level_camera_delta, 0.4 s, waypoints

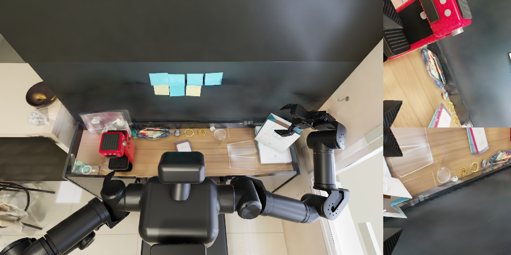R 441 995 589, -47 79 39, 33 -25 91, 108. L -321 1135 353, 21 38 90, 91 28 -32, 108. Camera 1296, 1 88 48, 100 -1 0

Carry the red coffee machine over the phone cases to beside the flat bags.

R466505493521479495499 L453484482524520524500
